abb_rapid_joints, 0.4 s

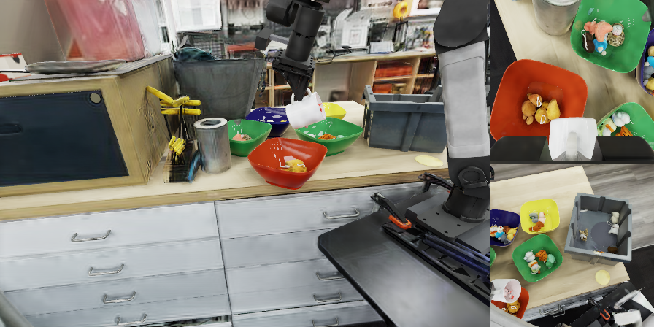R joints 31 110 118 -78 4 -22, 346 177 235, 33 12 -93, 76 -62 19, 10. Camera -182 564 386, 82 -33 -48, -41 -91 -6
MoveAbsJ [31.3,109.5,118.2,-78.3,4.0,-22.0], vmax, fine, tool0;
g_MoveTo 9.8;

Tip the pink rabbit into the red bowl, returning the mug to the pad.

MoveAbsJ [33.2,114.4,118.6,-63.7,-4.7,-13.6], vmax, fine, tool0;
g_MoveTo 0.0;
